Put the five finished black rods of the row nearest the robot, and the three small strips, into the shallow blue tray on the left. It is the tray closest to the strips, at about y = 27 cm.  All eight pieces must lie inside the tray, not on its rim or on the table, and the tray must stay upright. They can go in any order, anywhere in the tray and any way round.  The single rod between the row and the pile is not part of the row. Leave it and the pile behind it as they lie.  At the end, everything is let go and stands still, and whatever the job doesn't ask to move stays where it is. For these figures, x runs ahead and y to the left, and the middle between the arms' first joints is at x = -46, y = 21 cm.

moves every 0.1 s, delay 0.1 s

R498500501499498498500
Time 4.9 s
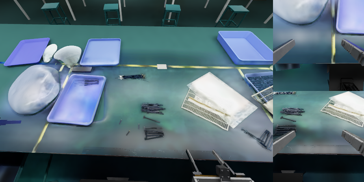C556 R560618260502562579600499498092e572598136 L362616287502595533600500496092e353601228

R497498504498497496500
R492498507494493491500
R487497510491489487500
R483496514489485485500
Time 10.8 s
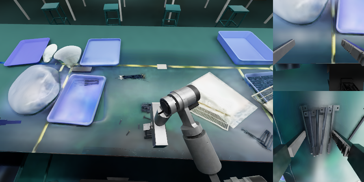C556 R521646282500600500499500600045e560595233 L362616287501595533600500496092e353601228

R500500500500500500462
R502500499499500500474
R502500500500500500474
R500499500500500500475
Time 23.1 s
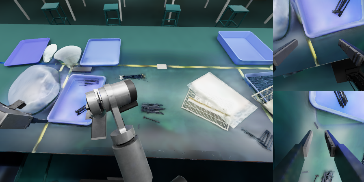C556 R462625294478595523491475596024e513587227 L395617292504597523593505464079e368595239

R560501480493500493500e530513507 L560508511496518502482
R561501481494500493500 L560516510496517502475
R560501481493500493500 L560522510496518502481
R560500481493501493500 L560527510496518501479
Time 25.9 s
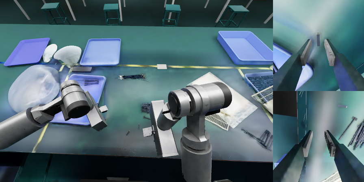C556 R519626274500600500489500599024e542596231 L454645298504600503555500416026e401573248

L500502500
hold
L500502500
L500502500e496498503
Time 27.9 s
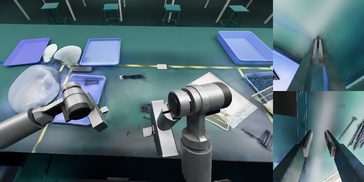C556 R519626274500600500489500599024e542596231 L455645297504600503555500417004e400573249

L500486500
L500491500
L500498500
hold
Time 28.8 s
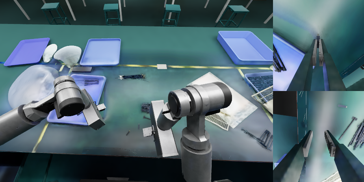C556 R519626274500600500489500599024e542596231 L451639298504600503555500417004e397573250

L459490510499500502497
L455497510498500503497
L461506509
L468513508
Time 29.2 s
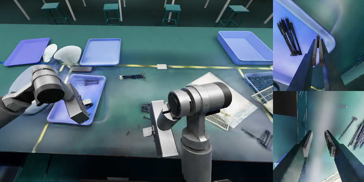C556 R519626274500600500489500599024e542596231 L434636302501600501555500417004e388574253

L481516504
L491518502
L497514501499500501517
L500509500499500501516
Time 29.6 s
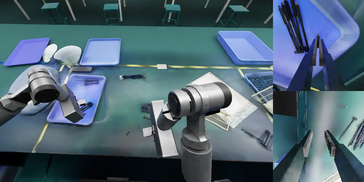C556 R519626274500600500489500599024e542596231 L426643304500600500556500417007e382577253

L500504499500500500510
hold
hold
hold
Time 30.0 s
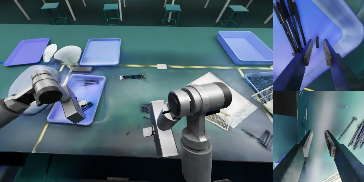C556 R519626274500600500489500599024e542596231 L427644304500600500555500417020e382577252

hold
R496500501500496500500 L499496500500499500505
R491500502500492500500 L498493500501499500505
R480502506500483499500 L488484497502495500500
R470503509500475499500 L477474494503490500500
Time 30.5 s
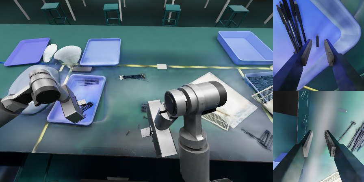C556 R515626275500600500474500597024e540595232 L425640304500600502558501419024e379579252

R463510510500470500500 L463467489506485499500
R459518510499467500500 L453463486507481499500
R460525510500468500500 L447464484507479498500
R462529510500469500500 L446466483508478497500
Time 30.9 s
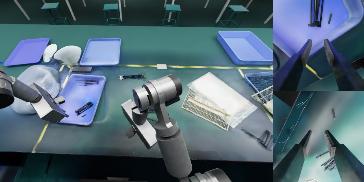C556 R498633280500600500432500573024e535592234 L406625299501599511578506438024e368586248

R472527508500477500500 L444473484508478497500
R481525505500485500500 L445480484508478496500
R490517503500493500500 L445491483508477495500
R497509501 L445498483508478495500
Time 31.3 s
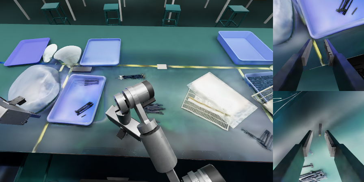C556 R489644282501600500415501553024e532591234 L382616293502597524595506470024e357593239

R500504499 L451502484506481495500
L458500487506483495500
L472501490504489496500
L484501495502494498500
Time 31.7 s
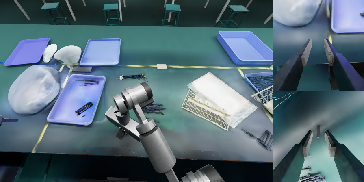C556 R489644282500600500416500553024e531591234 L365616288501595532600501493024e349599230

L493501498
hold
hold
hold
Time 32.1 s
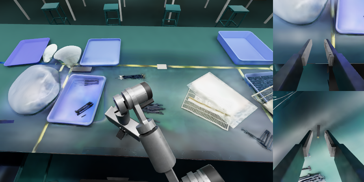C556 R489644282500600500416500553024e531591234 L363616287502594533600500496024e348600228

R500501500500503500500
R501503499500507500500
R501503499500505500500
R500503499
R500503500
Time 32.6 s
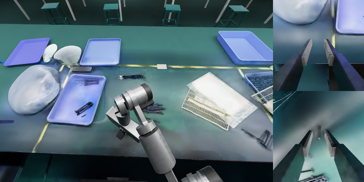C556 R489645282501600499419501559024e531591233 L363616287502594533600500496024e348600228

R500503500
R500503500
R500503500
R500500500
R500500500
R500500499
R501499500
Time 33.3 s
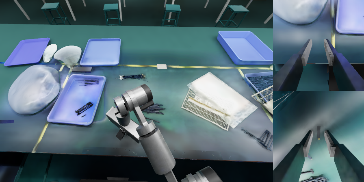C556 R489646282500600500419500559024e531592233 L363616287502594533600500496024e348600228

hold
R500500500500500500476
R500500500500500500476
R500500500500500500486
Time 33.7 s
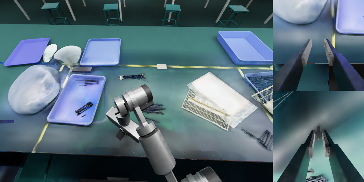C556 R489646282500600500419500559009e531592233 L363616287502594533600500496024e348600228

hold
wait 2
R500496500
R500493500
R500489500
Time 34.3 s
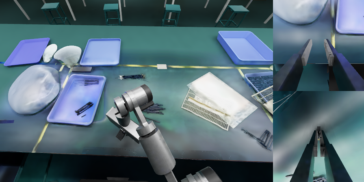C556 R489645281501600500419501559004e531592233 L363616287502594533600500496024e348600228

R500486500
R500491501
R499498500
hold
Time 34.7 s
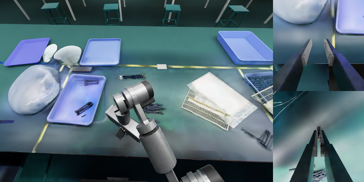C556 R490642282501600500419501559004e531591234 L363616287502594533600500496024e348600228

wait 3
R495499502501503501496
R490497505502507502496
R477495510504515505496
R465493515506522508496
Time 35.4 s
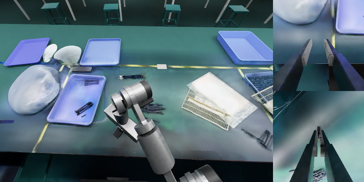C556 R486640283498600502425497566004e529590234 L363616287502594533600500496024e348600228

R456491517506527510496
R451489520506530512496
R449490520506530514496
R448492521505530516496
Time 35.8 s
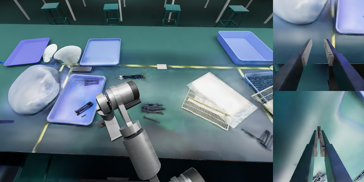C556 R464636294484597518468477592004e518587230 L363616287502594533600500496024e348600228

R448495521503530517496
R449497520502530518496
R452502519502527518496
R455507518501524517496
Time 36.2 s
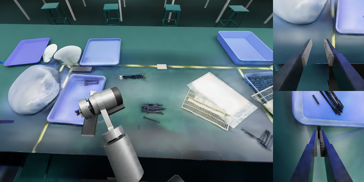C556 R445635302471591531513471595004e509585227 L363616287502594533600500496024e348600228

R467512513500517513496
R478515509500511509496
R490513505500505504516
R497509500500501501516
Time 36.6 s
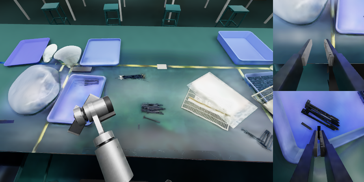C556 R432640308465585539540476589007e505583224 L363616287502594533600500496024e348600228

R499504500500500500510
hold
hold
hold
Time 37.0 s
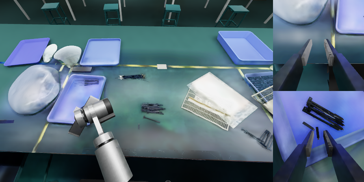C556 R432642307464585539540476588019e505583224 L363616287502594533600500496024e348600228

hold
R501495500
R503491500499501500500
R514486497495506501500
R525482495492511501500
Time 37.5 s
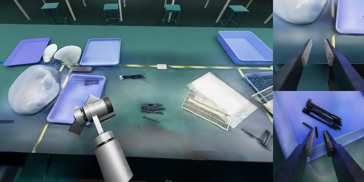C556 R434638307465586538543479588019e506584224 L363616287502594533600500496024e348600228

R539488491488517500500
R549494489484522500500
R555498488483524499500e514505508
R558500487484526498500e516506508
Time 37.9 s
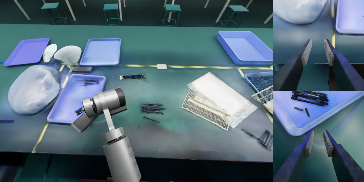C556 R454635302475593527569498572019e508585225 L363616287502594533600500496024e348600228

R559502488485527497500
R558500489486527497500
R559502487486527496505
R558502488487528495505
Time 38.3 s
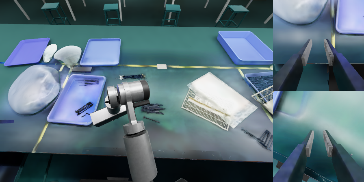C556 R476634297486598515591506542021e513587227 L363616287502594533600500496024e348600228

R553508489489526494500
R549514489491523494500
R536517492494517495500
R524519495496511496500
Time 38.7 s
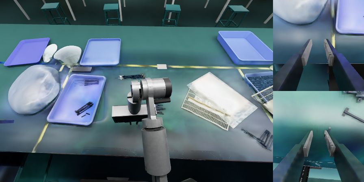C556 R498639292498600503600502505024e519588229 L363616287502594533600500496024e348600228

R512514497498506498500
R503509499
R500504500
hold
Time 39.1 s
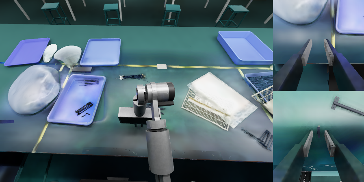C556 R503644291501600501600500497024e520590228 L363616287502594533600500496024e348600228

hold
hold
R500502500
R500503500499499501500
R500502500
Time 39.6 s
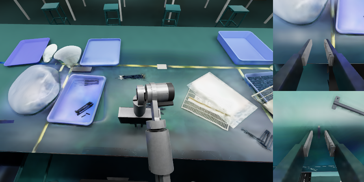C556 R502644290500600500600500497024e520590228 L363616287502594533600500496024e348600228

R500503501
R500504500
R500504500
R500502500
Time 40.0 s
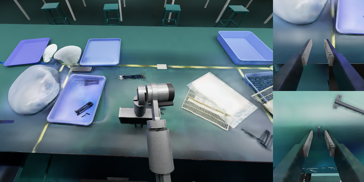C556 R502646291500600500600500497024e521590228 L363616287502594533600500496024e348600228

R500502500
R500504500
R500500500
R500500500
R500501499
R500499500
R500499500
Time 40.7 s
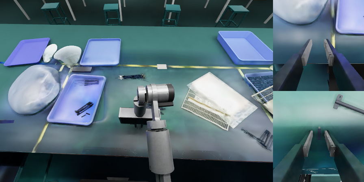C556 R502646291500600500600500497024e521591228 L363616287502594533600500496024e348600228

R500498499
hold
R500500500500500500475
R500500500500500500475
R500500500500500500486
hold
